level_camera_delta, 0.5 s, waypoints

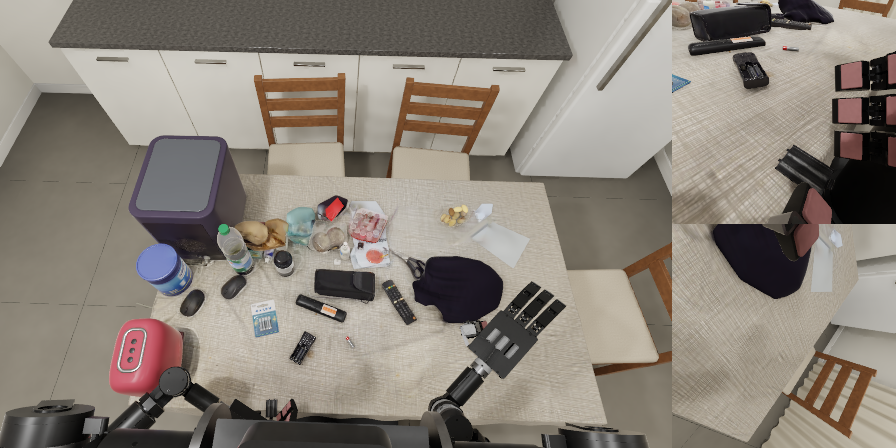R 468 1094 263, 2 33 94, 100 0 -2, 117, tips -37 84 167, 69 210 227, 65 238 202, 64 257 170. L -207 1333 37, 10 94 -33, -98 5 -17, 55, tips -24 -98 159, -25 -153 166, -31 -175 143, -31 -194 116. Camera 1371, 0 88 47, 100 0 0

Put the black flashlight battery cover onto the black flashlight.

Ri499500500m500500500r499500500 L508507501505505495499t500500500i500500500m500500500r500500500
